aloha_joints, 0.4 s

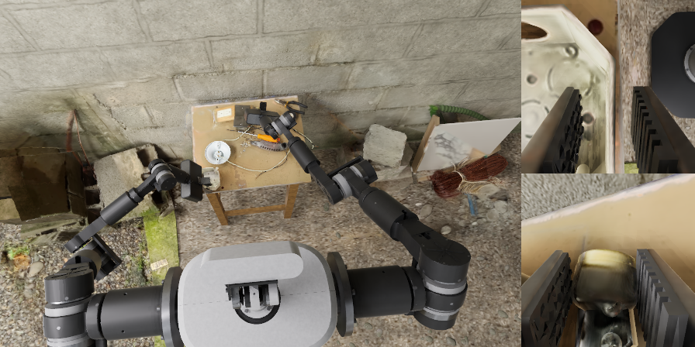R joints -43 103 69 -25 -14 26 48, 800 -57 29, 75 13 -65, -6 -96 -26, 28. L joints -110 -71 145 -103 -42 75 34, 459 171 32, 1 -47 -88, -100 -1 0, 22. Camera -30 -16 1351, 37 -2 -93, -8 -100 -1
[-1.920, -1.245, 2.532, -1.799, -0.736, 1.312, 0.588, 0.28, -0.743, 1.804, 1.202, -0.433, -0.253, 0.457, 0.836, 0.35]

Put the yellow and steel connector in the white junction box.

[-1.948, -1.237, 2.518, -1.859, -0.755, 1.363, 0.544, 0.27, -0.821, 1.730, 1.099, -0.755, -0.109, 0.672, 0.771, 0.13]
